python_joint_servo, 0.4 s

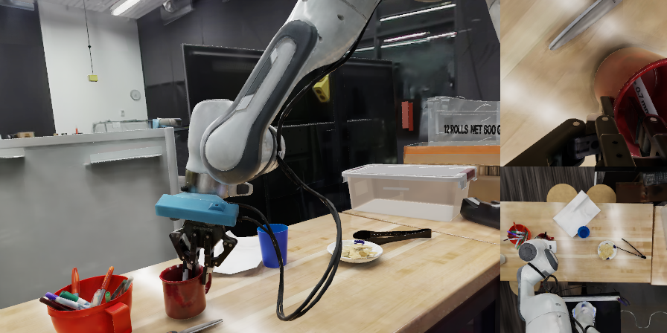R joints -2 15 23 -132 -9 155 77, 525 224 71, 13 11 -99, 76 63 17, 18. Camera -32 532 350, 77 -63 -11, -64 -77 -7
arm.servo_j([-0.032, 0.264, 0.405, -2.296, -0.153, 2.712, 1.347])
arm.gripper.move(0.018)

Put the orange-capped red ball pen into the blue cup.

arm.servo_j([-0.027, 0.275, 0.400, -2.284, -0.159, 2.711, 1.352])
arm.gripper.move(0.030)
